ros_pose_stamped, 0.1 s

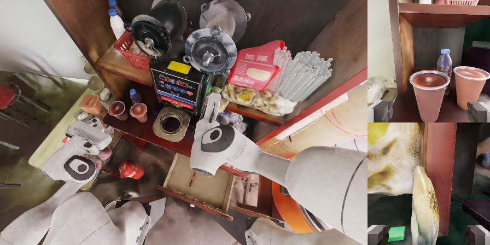R 473 4 473, 98 -9 -18, -18 2 -98, 78. L 399 529 307, 92 -31 -24, -32 -95 0, 77. Camera 138 82 991, 42 4 -91, 11 -99 0
right_pose: {position: {x: 0.4728, y: 0.0043, z: 0.4734}, orientation: {x: -0.516, y: 0.570, z: -0.473, w: 0.431}}
right_gripper: {position: 0.0780}
left_pose: {position: {x: 0.3991, y: 0.5288, z: 0.3068}, orientation: {x: 0.778, y: -0.127, z: 0.607, w: 0.100}}
left_gripper: {position: 0.0770}

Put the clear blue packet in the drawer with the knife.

right_pose: {position: {x: 0.4748, y: 0.0050, z: 0.4796}, orientation: {x: -0.513, y: 0.569, z: -0.474, w: 0.434}}
left_pose: {position: {x: 0.3991, y: 0.5285, z: 0.3068}, orientation: {x: 0.778, y: -0.126, z: 0.607, w: 0.101}}
left_gripper: {position: 0.0780}
